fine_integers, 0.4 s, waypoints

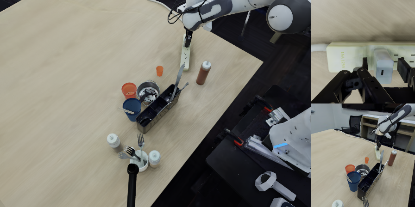R 686 -119 55, 0 0 -100, -62 79 0, 50. Camera 211 593 921, 32 -32 -89, -69 -72 0
68611,-11901,5518,10281,-29664,8,4996

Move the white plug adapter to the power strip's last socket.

68701,-11909,5556,10400,-29606,-12,1048
